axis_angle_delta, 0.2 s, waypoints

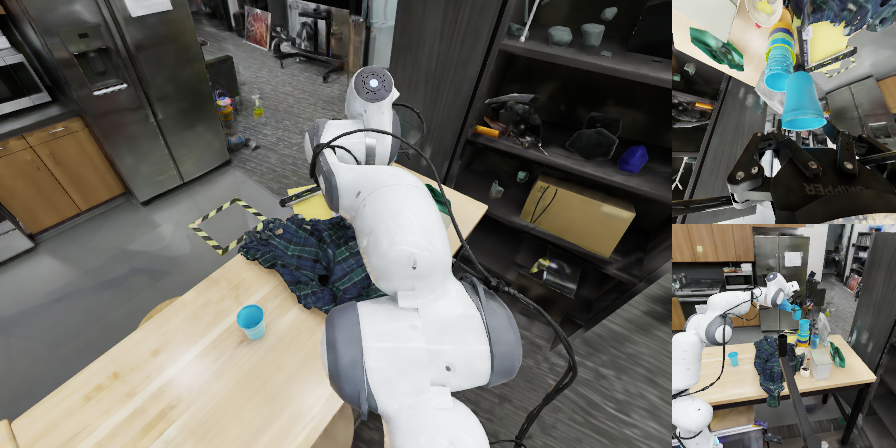R 556 -634 440, 42 -57 -71, 80 61 -1, 73. Camera 142 37 904, 40 -56 -73, -80 -59 1

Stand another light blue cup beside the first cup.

position: -1.2 5.3 -1.0; rotation: 0.57 -0.39 -0.73 0.7; gripper: 6.0
